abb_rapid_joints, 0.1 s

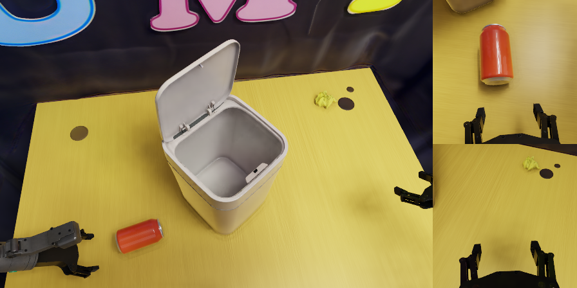R joints -27 29 45 -109 6 36 63, 363 -439 199, 74 30 -60, 37 -93 0, 72. L joints 7 71 14 -91 -22 1 -64, 332 329 85, 13 -61 -78, -98 -20 0, 72. Camera 122 51 891, 51 -7 -86, -13 -99 0
T_ROB_R: MoveAbsJ [-26.6,28.6,45.1,-109.0,5.6,36.2,62.8], vmax, fine, tool0;
T_ROB_R: g_MoveTo 72.4;
T_ROB_L: MoveAbsJ [6.7,71.3,14.2,-90.6,-21.5,0.7,-64.2], vmax, fine, tool0;
T_ROB_L: g_MoveTo 72.4;

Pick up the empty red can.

T_ROB_L: MoveAbsJ [3.2,68.9,16.1,-91.0,-19.5,3.1,-64.9], vmax, fine, tool0;
